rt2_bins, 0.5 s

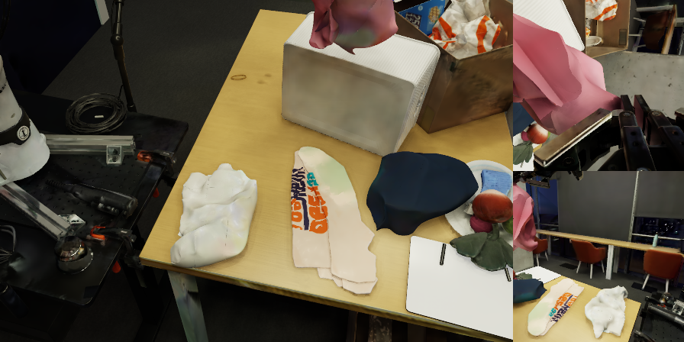R 743 302 552, 65 55 -52, 40 33 85, 9. Camera 798 -571 866, -19 66 -73, 96 28 0

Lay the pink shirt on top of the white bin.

0 135 176 130 128 128 128 254
